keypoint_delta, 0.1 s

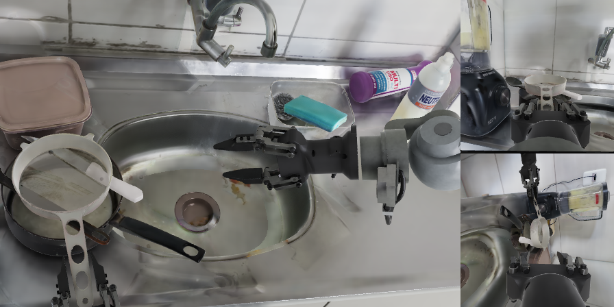R 130 634 467, -90 41 10, -40 -91 11, 62. L -58 734 336, -30 12 95, 95 -4 31, 37. Camera 976, 17 78 60, 98 -21 0

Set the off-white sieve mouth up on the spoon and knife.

R500500500502504500498496500 L500500500523499507477501493
